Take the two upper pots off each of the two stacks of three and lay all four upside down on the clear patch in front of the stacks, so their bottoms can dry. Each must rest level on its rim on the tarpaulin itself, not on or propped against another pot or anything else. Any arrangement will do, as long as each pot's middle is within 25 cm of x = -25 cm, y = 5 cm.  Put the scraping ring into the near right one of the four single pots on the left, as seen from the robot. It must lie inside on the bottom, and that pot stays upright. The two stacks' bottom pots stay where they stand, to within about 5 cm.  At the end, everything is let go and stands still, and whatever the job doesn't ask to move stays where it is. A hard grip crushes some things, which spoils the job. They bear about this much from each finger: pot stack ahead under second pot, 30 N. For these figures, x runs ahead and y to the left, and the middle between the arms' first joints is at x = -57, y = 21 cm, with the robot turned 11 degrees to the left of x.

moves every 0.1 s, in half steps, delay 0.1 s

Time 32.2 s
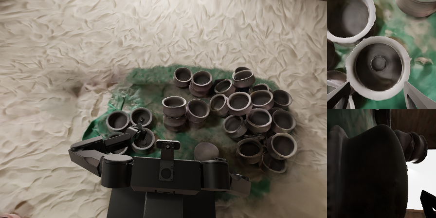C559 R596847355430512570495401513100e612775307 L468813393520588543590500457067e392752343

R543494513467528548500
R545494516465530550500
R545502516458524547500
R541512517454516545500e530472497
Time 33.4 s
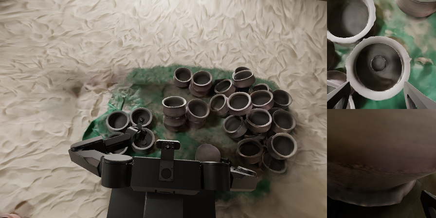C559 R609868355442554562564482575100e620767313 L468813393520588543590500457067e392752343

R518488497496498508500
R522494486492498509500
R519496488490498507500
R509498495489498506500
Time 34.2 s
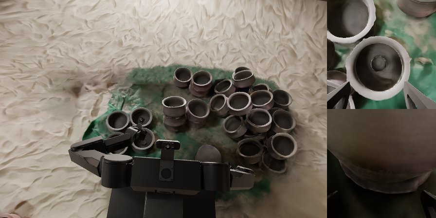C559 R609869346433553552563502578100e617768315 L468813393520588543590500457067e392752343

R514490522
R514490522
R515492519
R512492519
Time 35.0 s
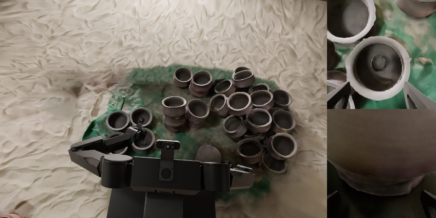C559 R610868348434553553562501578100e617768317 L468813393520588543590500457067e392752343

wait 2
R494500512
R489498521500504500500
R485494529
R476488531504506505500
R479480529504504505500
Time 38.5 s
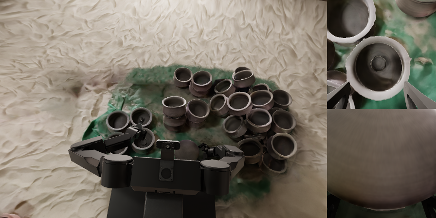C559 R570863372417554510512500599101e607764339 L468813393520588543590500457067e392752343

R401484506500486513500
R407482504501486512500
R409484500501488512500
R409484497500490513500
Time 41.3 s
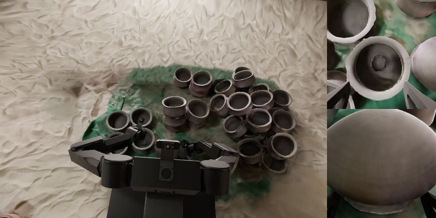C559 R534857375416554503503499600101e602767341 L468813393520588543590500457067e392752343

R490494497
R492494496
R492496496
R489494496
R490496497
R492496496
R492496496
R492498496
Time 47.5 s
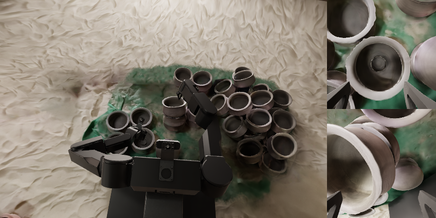C559 R543794440486598484560496420094e565721383 L468813393520588543590500457067e392752343

R486576475494502502495
R479562476495500504495
R483556478495502504495
R487546480497500502495
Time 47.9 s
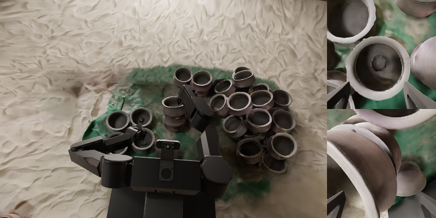C559 R542805437486598483561495421087e562727382 L468813393520588543590500457067e392752343

R490540480496502501495
R488528484495500504495e486510498
R488520484495500504495
R498514491
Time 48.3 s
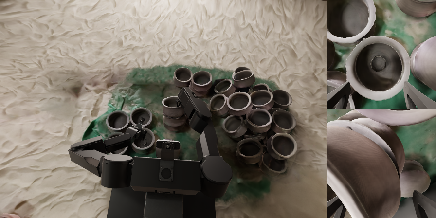C559 R541809436483597482560496420079e560729382 L468813393520588543590500457067e392752343

R497512492
R497510492
R495510491
R495510491
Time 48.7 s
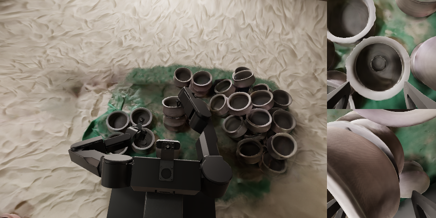C559 R541810436484597482560495420077e560729382 L468813393520588543590500457067e392752343

R495510491
R498508494
hold
hold
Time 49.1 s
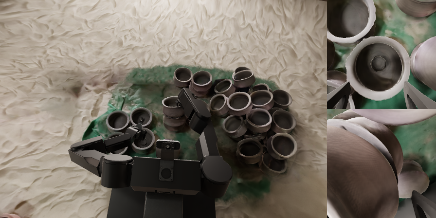C559 R541811435484597481560494420077e560730381 L468813393520588543590500457067e392752343

hold
R498500501500500500460
R500500500500500500460
R498500501500500500460
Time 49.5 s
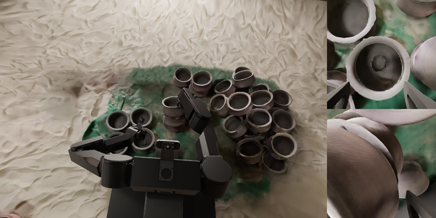C559 R541811435484597481560494420053e560730381 L468813393520588543590500457067e392752343

R500500500500500500460
R501496504502500499467
R499484511503500500479
R497482512503500500479
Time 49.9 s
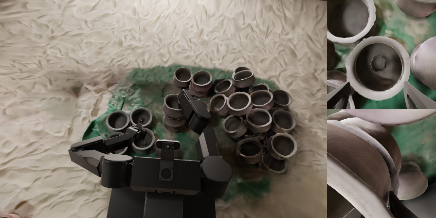C559 R541814433485597480560492420022e559731381 L468813393520588543590500457067e392752343

R499484511503500500479
R499484511
R497484512
R496484511
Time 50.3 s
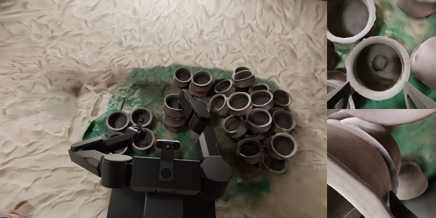C559 R542813433485597480559493420022e559731381 L468813393520588543590500457067e392752343

R498490507
R498498501
R497500500
hold
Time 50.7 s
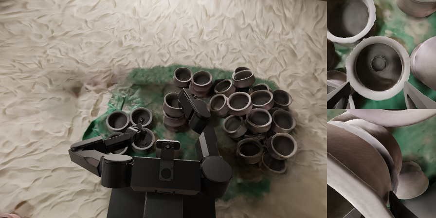C559 R541812435485597481559493420022e560730381 L468813393520588543590500457067e392752343

R497486500
R499472498
R499446506506490501490
R512424509509486498490
R520428513517468492490
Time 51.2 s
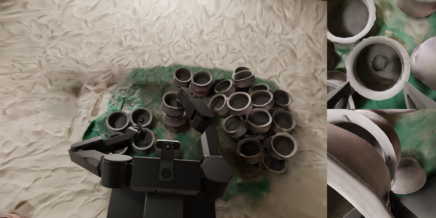C559 R540805433486597480562493422022e565729381 L468813393520588543590500457067e392752343

R516446511524452489490
R512464496523446490490
R514472489521446491490
R524472489524448492490
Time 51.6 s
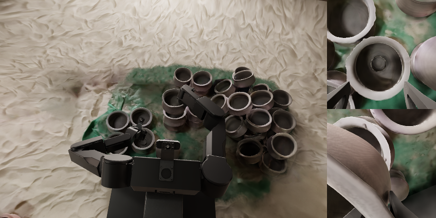C559 R543796435497600492583498445022e578724380 L468813393520588543590500457067e392752343

R528468491524450492490
R530472487524452492490
R528478484527452492490
R525484476525452493490
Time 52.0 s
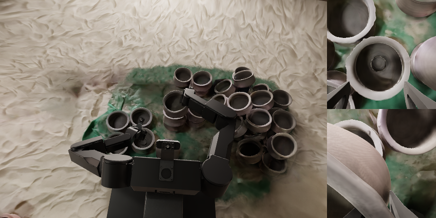C559 R548791433504599510598498478022e592720376 L468813393520588543590500457067e392752343

R525486473525452493490
R526490472528454494490
R527492469530456492490
R526500465528456491490
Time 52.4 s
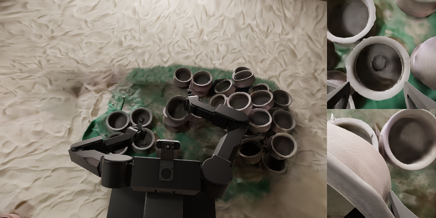C559 R553790429503595531599492513022e605718369 L468813393520588543590500457067e392752343

R522508460527456492490
R520514457527458492490e558514450
R520520454528460491490e554520449
R520536447527462492490
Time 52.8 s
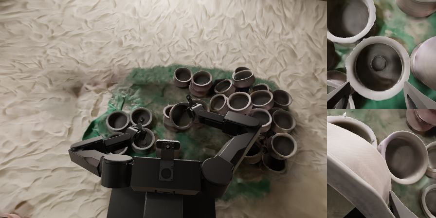C559 R557789423497585553588477542022e616718361 L468813393520588543590500457067e392752343

R519540445527462489490
R517540447529464488490
R516540452530464487490
R515546451530466487490
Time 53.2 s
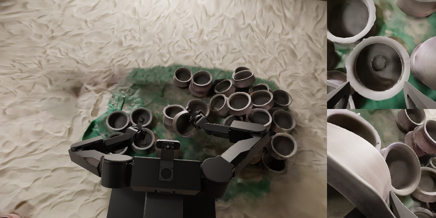C559 R559794416485570570568456559022e623720354 L468813393520588543590500457067e392752343

R516548452530468487490
R517554457531470484490
R523554465535472483490e510552467
R528558471535474483490e508558464
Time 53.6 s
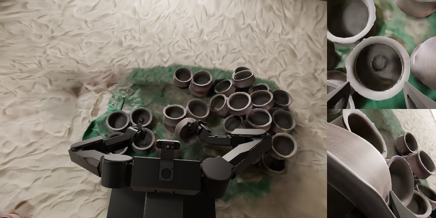C559 R558800408470552580544433560022e625725350 L468813393520588543590500457067e392752343

R532558476534478482490
R529556482537478479490
R525556486538476481490e489560476
R512562486537472479490e485568477
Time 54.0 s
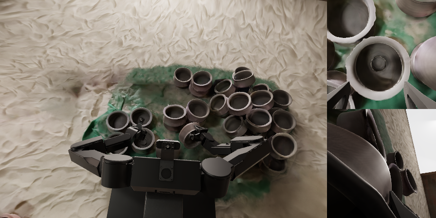C559 R561809403457534584521414546022e624735346 L468813393520588543590500457067e392752343

R516562488537476482490
R519556498540476480490
R520552507540476477490
R520560503528482481490
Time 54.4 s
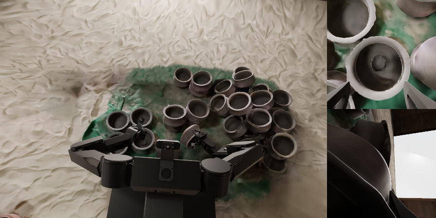C559 R560818401441518579500402522022e619747344 L468813393520588543590500457067e392752343

R521566494517488487490e463562485
R518560491510496493490e470556478
R519548495504506499490
R514530499
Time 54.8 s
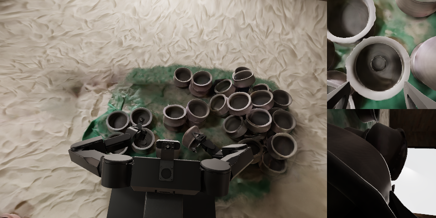C559 R561829400434515574491401511022e612756343 L468813393520588543590500457067e392752343

R513520500
R512514499
R505512496
R505512496
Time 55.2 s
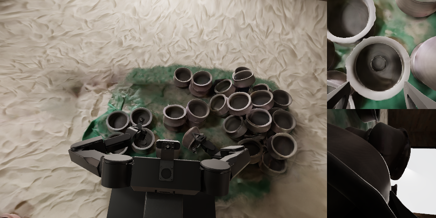C559 R561831400434513574492401510022e610760342 L468813393520588543590500457067e392752343

R506512495
R505512494
R506512495
R505512494
R506512495
R507518487499502498508
R509524478
R511530471
R513536467
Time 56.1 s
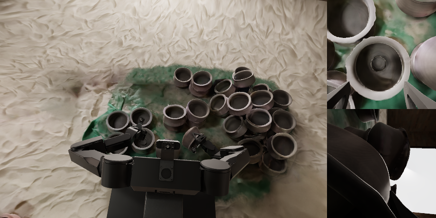C559 R561831400434511574492401508022e609760342 L468813393520588543590500457067e392752343

R524538456
R533538447495504496500
R541540438492504496500
R543542431492502496500
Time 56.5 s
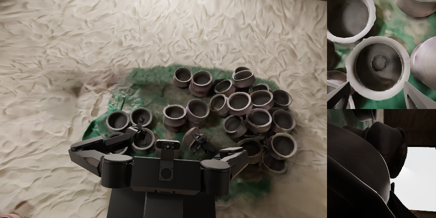C559 R563831398435508575494400506022e609762341 L468813393520588543590500457067e392752343

R548542431492500496500
R550542431491502495500
R553544431490504493500
R554544429490502493500
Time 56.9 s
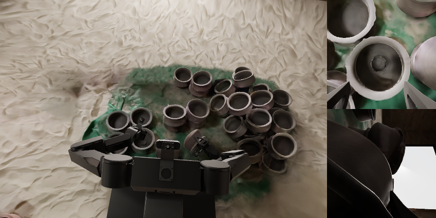C559 R567832393435507575495400505023e610763337 L468813393520588543590500457067e392752343

R548544431490502493500
R547546433490502493500
R550548434488502491508
R552550433487502490500
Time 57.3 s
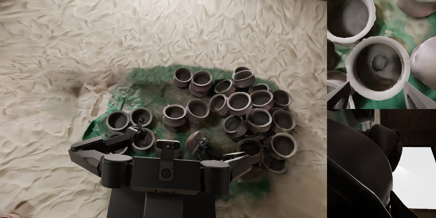C559 R569831389434504575497400503023e612764335 L468813393520588543590500457067e392752343

R552550430487502490500e521512451
R555552427486504488500e520514447
R557554426486504488500
R557556426484502489500
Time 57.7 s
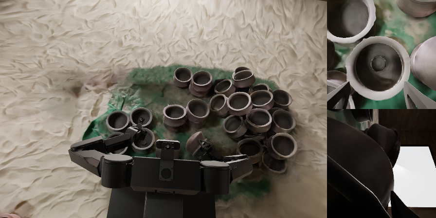C559 R571831387434503575498400502025e613764332 L468813393520588543590500457067e392752343

R557558423483502488500
R559558419483502485508
R561560418483502485500
R559560419482502486500
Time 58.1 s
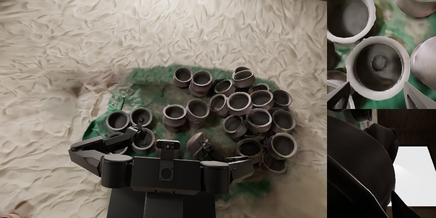C559 R574831384434502575499400501027e614765330 L468813393520588543590500457067e392752343

R554560426482502486508
R553560424482502486500e515512448
R554562423482502486500e516512445
R555562425482504486500
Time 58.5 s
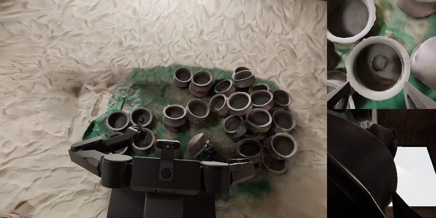C559 R576831381434501575499400500029e615765327 L468813393520588543590500457067e392752343

R549562429482502486508
R544560433480502487500
R541560435479504486500
R540560437479502486500
